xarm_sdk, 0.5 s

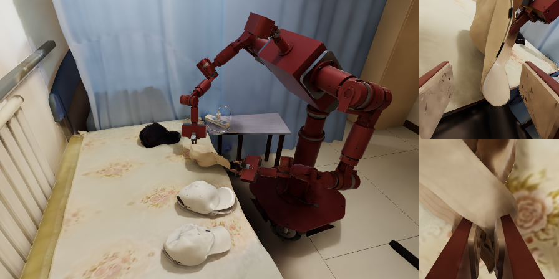R 421 -269 72, 12 26 -96, 89 -46 -1, 6. L 273 -15 77, 63 -75 -21, -60 -64 48, 46. Camera 767 945 988, -28 -78 -56, -94 34 0
right.set_servo_cartesian([421.4, -269.3, 72.5, -179.2, -16.7, 62.6])
right.set_gripper_position(72)
left.set_servo_cartesian([272.5, -15.4, 76.7, 113.4, -58.3, 20.1])
left.set_gripper_position(527)

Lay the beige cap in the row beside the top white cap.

right.set_servo_cartesian([421.6, -269.2, 72.7, -179.2, -16.7, 62.6])
right.set_gripper_position(0)
left.set_servo_cartesian([284.2, -35.5, 64.5, 113.2, -58.7, 20.1])
left.set_gripper_position(509)
